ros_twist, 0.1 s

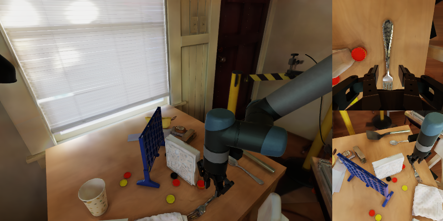R 477 133 74, 0 0 -100, -89 45 0, 36. Camera 424 532 591, 42 -78 -46, -89 -45 -6

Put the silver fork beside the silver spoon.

twist: {linear: {x: -0.003, y: 0.000, z: -0.019}, angular: {x: 0.00, y: 0.00, z: 0.00}}
gripper: {position: 0.036}
